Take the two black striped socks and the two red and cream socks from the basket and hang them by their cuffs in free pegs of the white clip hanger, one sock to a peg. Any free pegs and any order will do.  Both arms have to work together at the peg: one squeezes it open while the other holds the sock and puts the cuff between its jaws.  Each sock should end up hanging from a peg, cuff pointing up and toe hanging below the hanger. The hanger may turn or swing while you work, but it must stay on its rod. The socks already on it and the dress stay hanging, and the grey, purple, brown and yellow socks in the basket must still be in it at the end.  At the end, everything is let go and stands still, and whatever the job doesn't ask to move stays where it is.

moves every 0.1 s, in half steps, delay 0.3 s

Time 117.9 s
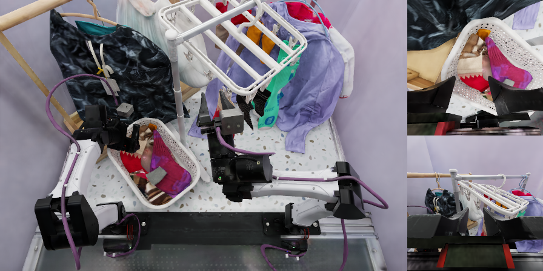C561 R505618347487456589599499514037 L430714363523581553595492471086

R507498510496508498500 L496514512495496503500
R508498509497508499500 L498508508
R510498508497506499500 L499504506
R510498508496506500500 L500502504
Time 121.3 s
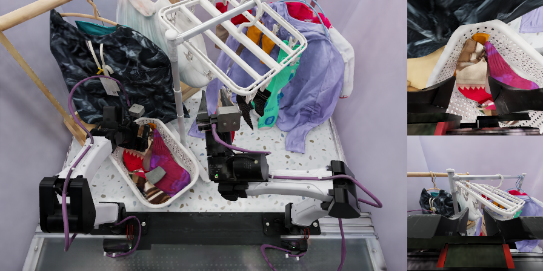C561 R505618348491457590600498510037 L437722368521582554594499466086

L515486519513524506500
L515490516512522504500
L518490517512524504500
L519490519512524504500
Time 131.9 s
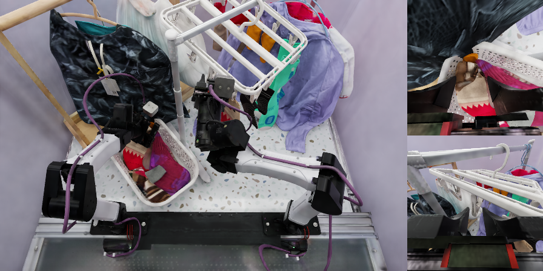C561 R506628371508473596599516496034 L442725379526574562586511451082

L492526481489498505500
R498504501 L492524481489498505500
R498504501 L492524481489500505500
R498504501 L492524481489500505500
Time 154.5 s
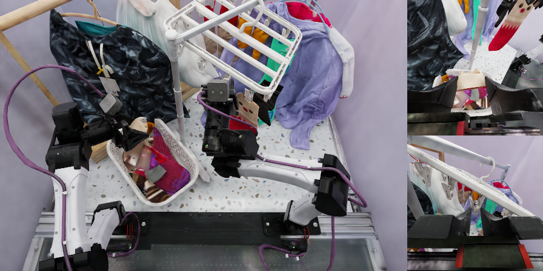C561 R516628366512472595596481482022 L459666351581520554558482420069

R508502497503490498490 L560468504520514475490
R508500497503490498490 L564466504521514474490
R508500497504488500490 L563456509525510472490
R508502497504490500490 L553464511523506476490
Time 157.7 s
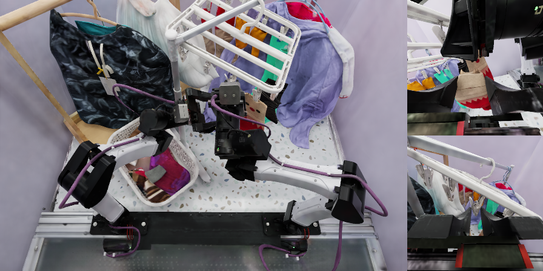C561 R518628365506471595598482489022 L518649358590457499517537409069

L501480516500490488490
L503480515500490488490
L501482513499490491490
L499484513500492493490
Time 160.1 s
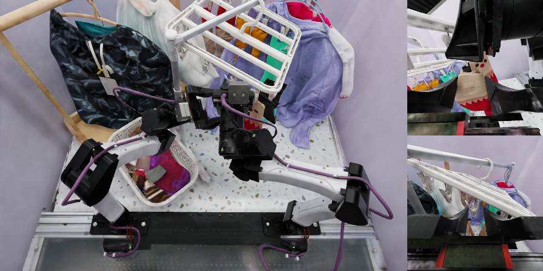C561 R521625365504469595600498495038 L519646360588452503523538410069

R469488501510464530500
R469494501506470520500
R472500501505478511500
R474504500502486503500
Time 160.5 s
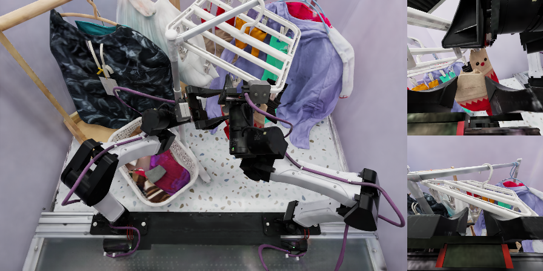C561 R521622364498465593599513507038 L519646360588452502523538410069

R479506501502490499500
R482508502500492496500
R482508502500494496500
R485508503500496496500
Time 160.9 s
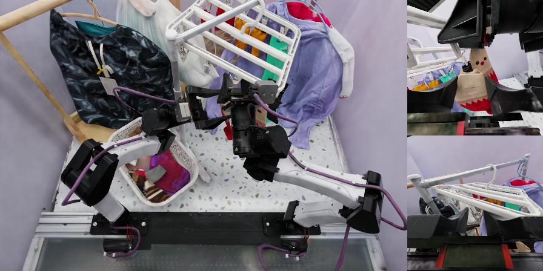C561 R519621364494463593597520514038 L519646360588452502523538410069

R491504501
R494504502
R494504502
R497504502
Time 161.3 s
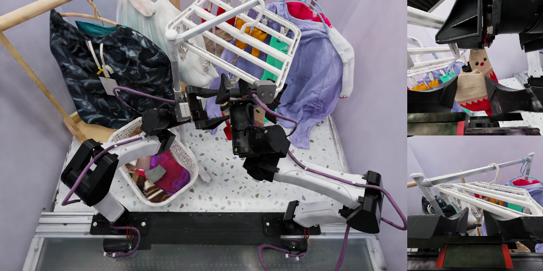C561 R518621364492463592597519516038 L519646360588453502523538410069

R497504502
R498504501
hold
hold
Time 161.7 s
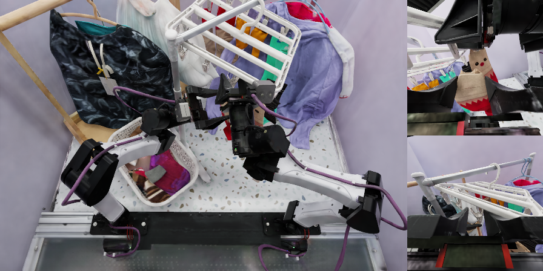C561 R518621364491463592597518517038 L519646360588453502523538410069

hold
hold
hold
hold
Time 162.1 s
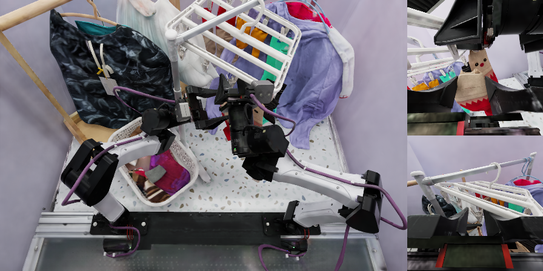C561 R517622365491463592597518517038 L519646360588453502523538410069

hold
hold
hold
hold
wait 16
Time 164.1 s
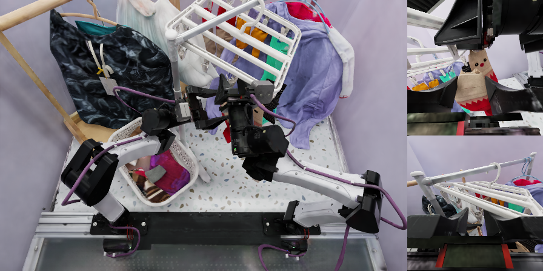C561 R517622365491463592597518516038 L519646360588453502523538410069

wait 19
R500500500500500500462
R500500500500500500462
R500500500500500500472
R498500501500500500484
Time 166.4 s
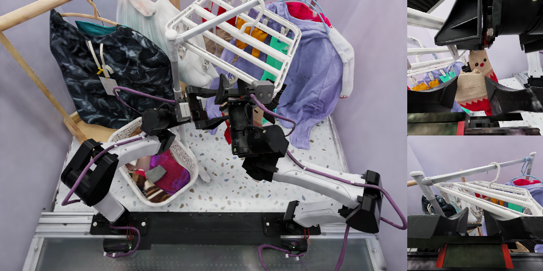C561 R518622365491463592597518516028 L519646360588453502523538410069

R498500501500500500484
R498500501500500500484
L497494502497500499490
L495488503496500498490
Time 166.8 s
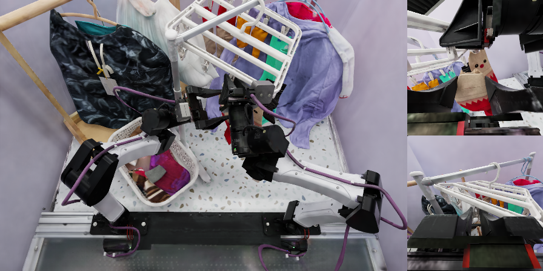C561 R518622365492463592597518516016 L519646360588453502523538410069

R497500499499498498490 L494484506495502496490
R497500499497498499490 L493478507494502494490
L493480507492502495490
R500500500494500499490 L489484509492500495490
L488484510492500495490
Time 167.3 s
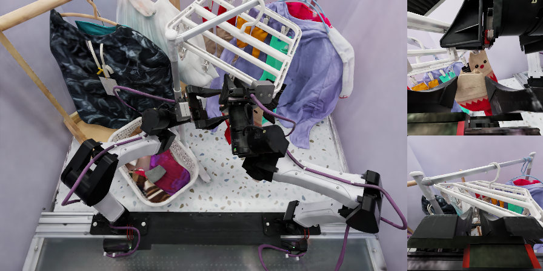C561 R518622365492463593597518516016 L519645360588452502522537410069

R502496499 L489484512493500497490
R502496499 L489484509495500496490
R502496499 L491488508
R502496499 L493494507
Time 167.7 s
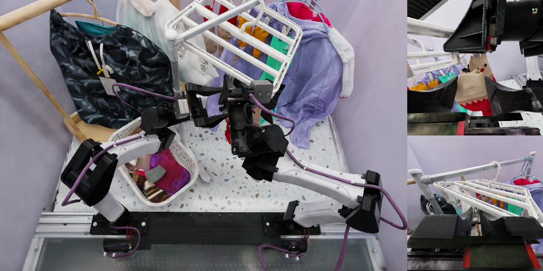C561 R517622365491465593597517515016 L518643360587451502522535409069

R502496499 L493494507
R502496499 L493494507
R502496499 L494494506
R502496499 L497496502
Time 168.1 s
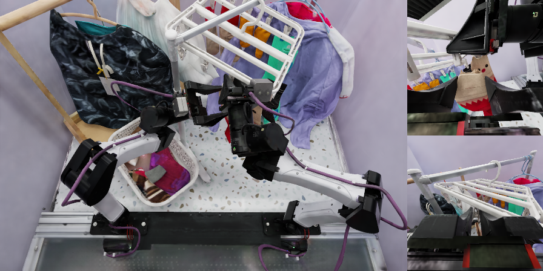C561 R517622365492466594597517515016 L518643361587451502522534408069

R502496499
R502496499
R502496499
R502496499
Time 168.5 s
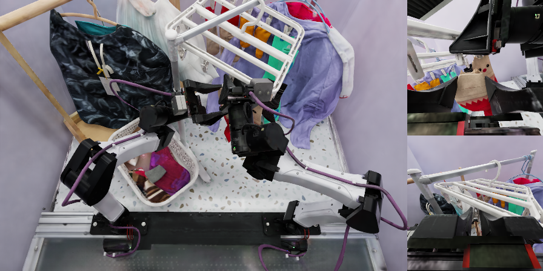C561 R517622365492466594597517515016 L517642361587450503522533408069

R502496499
R502496499
R502496499500494500490 L493498504
R502496499500488500490 L489500509
R500498500500488500490 L489500509
R494498499502482499490 L496496505
R489502502502480499490 L503492501
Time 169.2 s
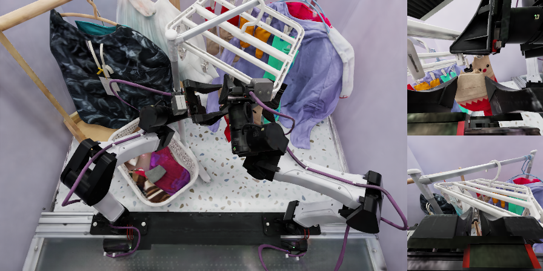C561 R518622364490467594597518516016 L516642362586450503523533408069

R489504502502482499490 L506492498
R489504502502486499490 L506492498
R489506502502490499490 L507494500496502505490
R489506502502492496490 L509496499496502505490
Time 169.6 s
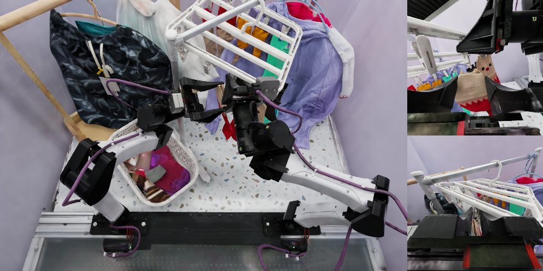C561 R519621364485467593596519522016 L515640363586448503524534409069

R489506502502494496490 L507500500496502505490
R489506502502494496490 L505502497496502505490
R489508502 L504502495
R492508503 L504502495
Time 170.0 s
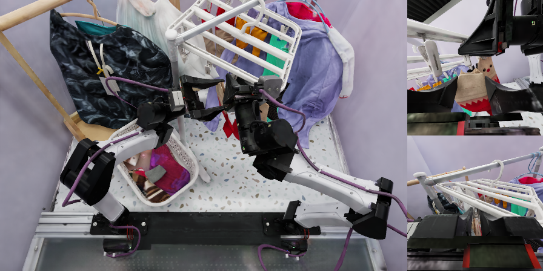C561 R518621364483466593595519524016 L516639363586449503524534409069

R494510502 L504500495
R494512502 L503498493
R495512503 L502496492
R497512502 L502496492
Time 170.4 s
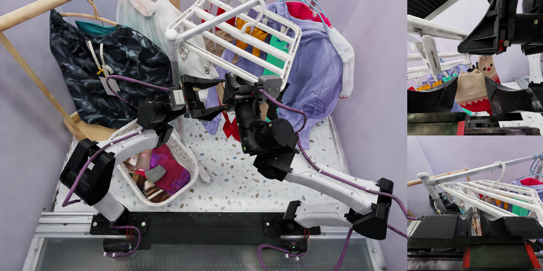C561 R518620364481465592595518526016 L516640364586450504523532408069

R497510502 L501498494
R496510500
R496508500
R496508500
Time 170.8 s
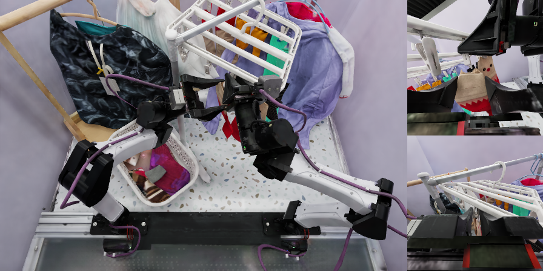C561 R518621364481465592595519526016 L516639363587450505523532408069

R496508500
R497508502
R497508502
R497508502
R496506500
R497506502
R497506502
R497506502
R497506502
R498506501
R498506501
R498506501
R498506501
R498504501
R498504501
L503500498
L506498494
L507492496
L506484498
L505478504
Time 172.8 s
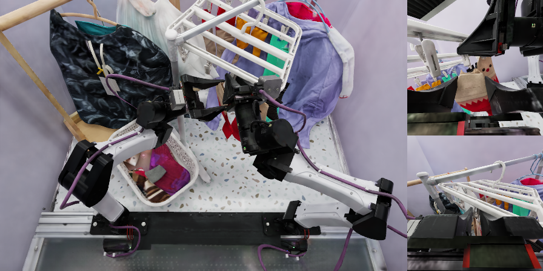C561 R518621365482465592595519526016 L517639362587450503522533408069

L503476505
L502480506
L502482506
L500482504
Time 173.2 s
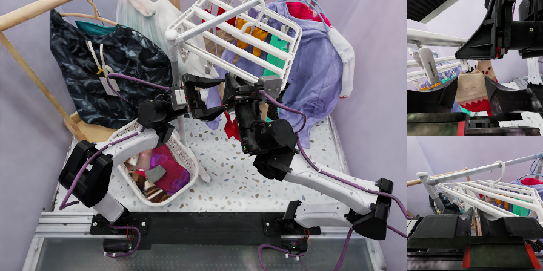C561 R518621365482465592595519526016 L518636362587450502522534409069

L499480503
L499484503
L497486502
L496490500
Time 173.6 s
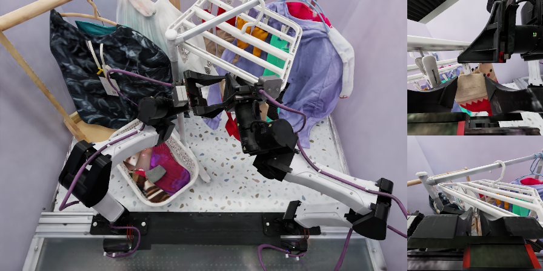C561 R518621365482465592595519526016 L518634363587451502522534408069

L496490500
L494490499
L494490499
L494490499
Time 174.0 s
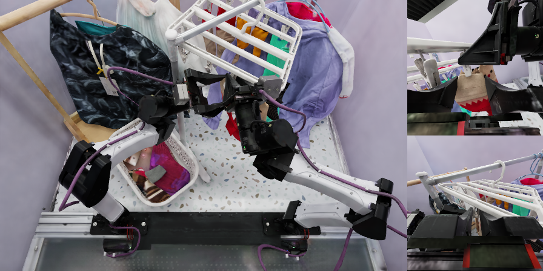C561 R518621365482465592595519526016 L519634363587451502521534408069

L495492503
L499498506
L500502507
L500502504
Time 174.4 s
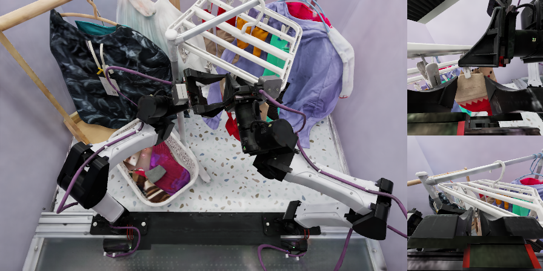C561 R518621365482465592595519526016 L518632362587451503522533408069

L499502503
hold
hold
hold
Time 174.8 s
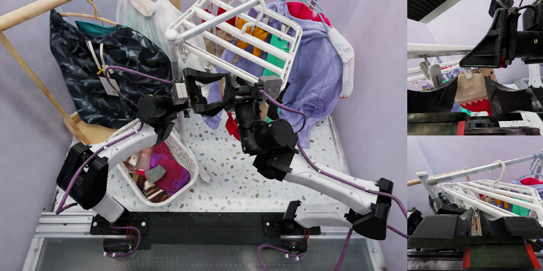C561 R518621365482465592595519526016 L518632362587450504523533408068

R500500500500500500518
R500500500500500500518
R500500500500500500517
R508482497503500505500
R518462491508502512500
R518462491508502512500
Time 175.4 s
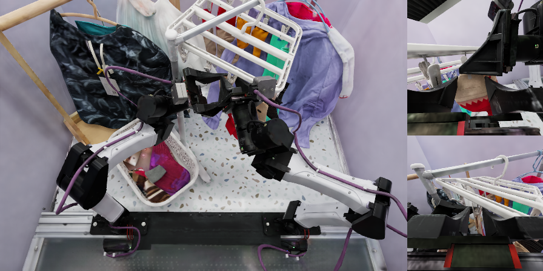C561 R516627366480470593596514525033 L518632363587451504523533408068

R516464492508502512500
R516464492508502512500
R516466492507502510500
R513472494505502508500
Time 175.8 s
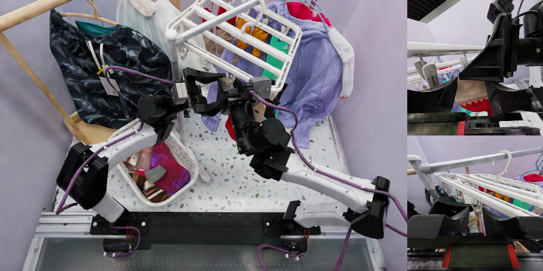C561 R516626366480470593596515525033 L518632363587451504523533408068

R509480496503502505500
R504488500
R504494502
R504496502 L501504502
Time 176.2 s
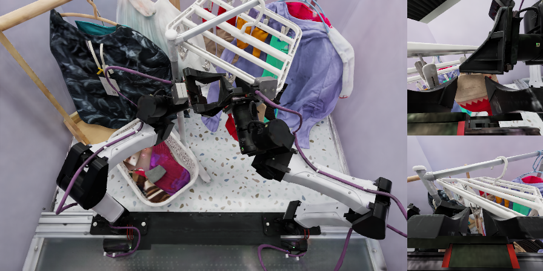C561 R517623365481467592595517526033 L518632363587450504523533409068

R504498502 L501506502
R504500502 L502506503
L502506503
L504506502
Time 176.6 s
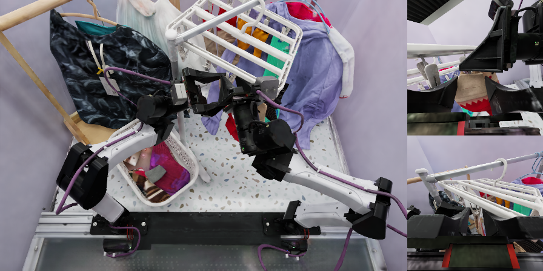C561 R517622365481466592595518526033 L518632362586450504523534409068

L503506501
L503506501
L502506503498502501514
L502506503498502501514
L504506502498500501512
L503504501
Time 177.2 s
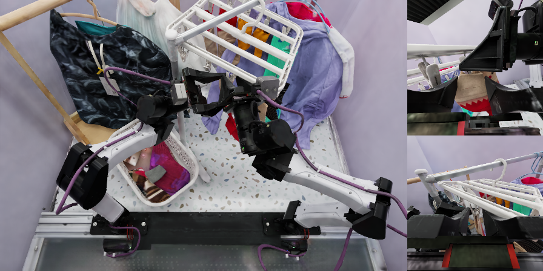C561 R517622365482466592595518525033 L518632362586450504523533409069

R497504502 L503504501
R497506502
R497506502 L501504502
R497506492 L490506499499486503500
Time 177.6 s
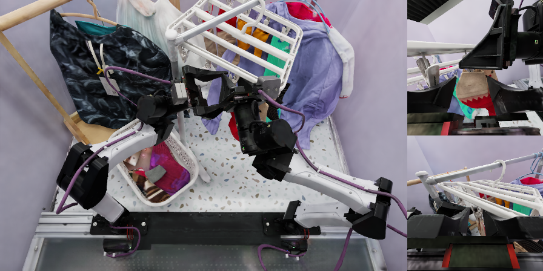C561 R518621364482466592595519525033 L518632362586450504523533408081

R500506481 L479510497499472506500
R502506470 L470512493498460508500
R507504460 L462500489503452508500
R511508450497500495500 L453506478495458508500
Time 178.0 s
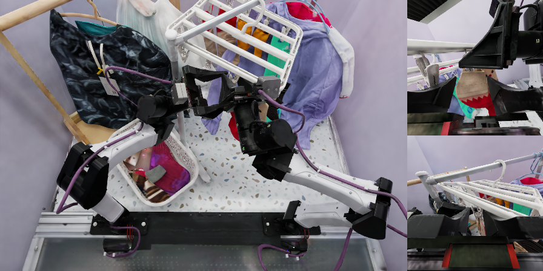C561 R518621364482466592595518525033 L517635363588453509527531409081

R514518448493502490500 L448528474485466507500
R513530446489504483500 L447546473477476508500
R511542450486506478500 L454544473477482508500
R507546460486508475500 L462534475480486506500
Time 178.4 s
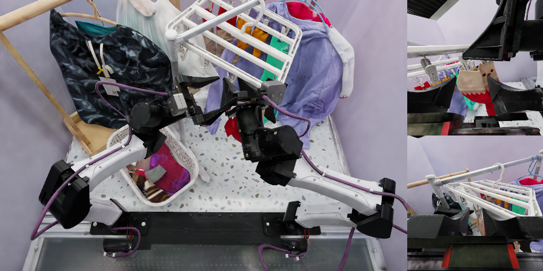C561 R519618357481465592594520527033 L512634358586455522539532414081

R504548476489508476500 L476524485486490504500
R501548483490508478500 L480524487488492503500
R499544484491506479500 L484524489489494502500
R497540481490504480500 L483524485489494502500
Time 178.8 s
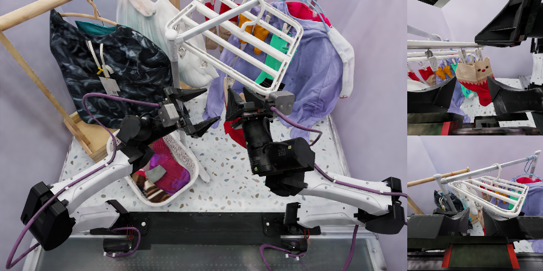C561 R521618349481470594595517525033 L505639353586460533544524414081

R498538482491502482500 L483514480491496501500
R499536484494502483500 L483508480493496500500
R499534484494502483500 L482510483493496500500
R496534483494502483500 L485514484493496500500
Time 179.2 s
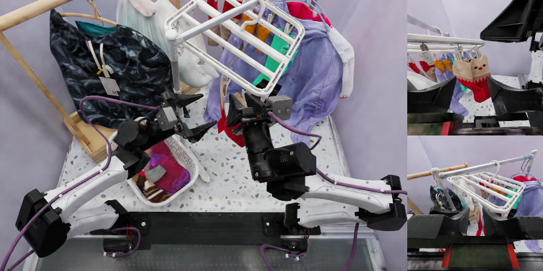C561 R522620347482473595596514523033 L504642352586463536545521413081

R493534485494502483500 L486514485493498500500
R492532491495500484500 L490510488
R492530495497500488500 L493506493
R492528498498500489500 L496504493
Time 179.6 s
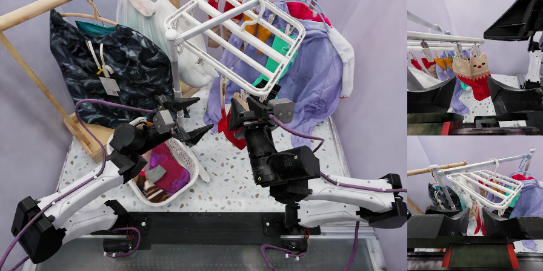C561 R523621345482476595597512522033 L502643350585465539547519414081

R491526497500500488500 L497502495
R491526497500498488500 L497502495
R489524498500498488500 L496502493
R492518498499498491500 L496500493
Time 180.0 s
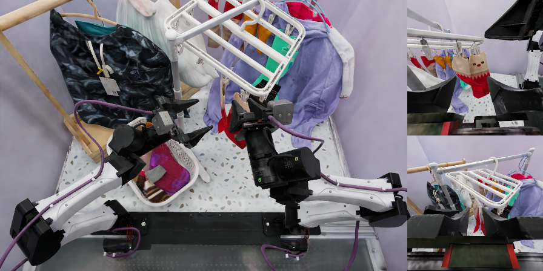C561 R523622344482477596597510521033 L501644350585466539547518414081

R494510499 L496494493
R497506499 L498492497
R497504499 L499494498
hold
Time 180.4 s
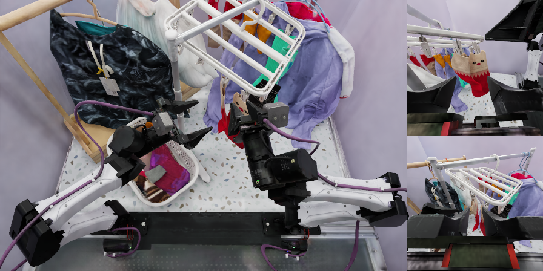C561 R522624344481478596597507521033 L501645349585466540547517413081

hold
hold
hold
hold
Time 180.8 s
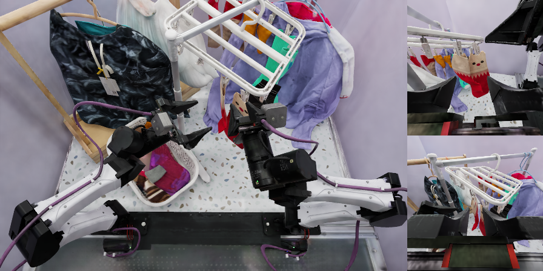C561 R522624344480479596598505521033 L501644349585466539547517413081

hold
hold
hold
hold
hold
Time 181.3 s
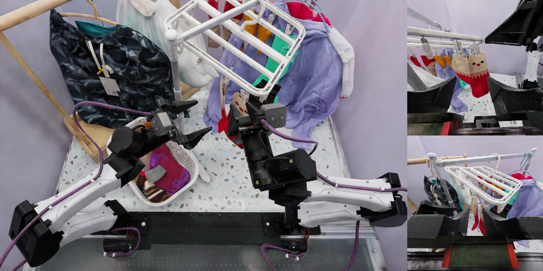C561 R522624344480479596598505521033 L501644349585465539547517414081

hold
hold
hold
hold
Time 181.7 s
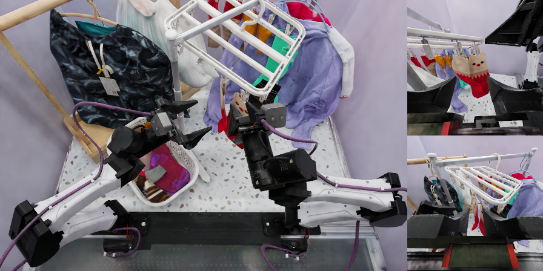C561 R522624344480479596598506521033 L501644349585465539547517414081

hold
hold
hold
hold
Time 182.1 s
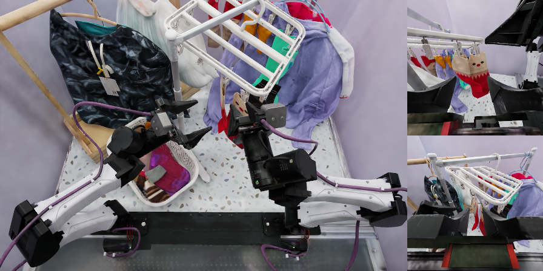C561 R522624344480479596598506521033 L501644349585465539547517414081

done
